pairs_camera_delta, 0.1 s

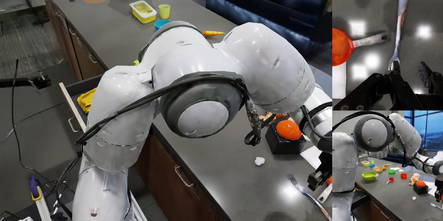R 459 224 770, 1 73 68, -85 36 -37, 35. Camera 786, 0 -72 -69

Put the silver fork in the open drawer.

position x=+7 y=+6 z=+7 rotation rx=+1.2 ry=-1.6 rz=-0.5 grip=+1
